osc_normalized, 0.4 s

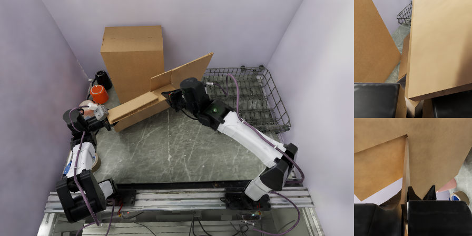R 325 68 364, 78 49 -40, -34 -21 -92, 3. L 302 257 252, 54 -84 1, -81 -53 -26, 3. Camera -178 9 956, 55 2 -83, 3 -100 0

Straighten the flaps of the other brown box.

[0.001, 0.000, -0.001, -0.001, 0.003, 0.000, 1.00, -0.004, 0.000, 0.007, 0.007, -0.021, -0.006, 0.00]
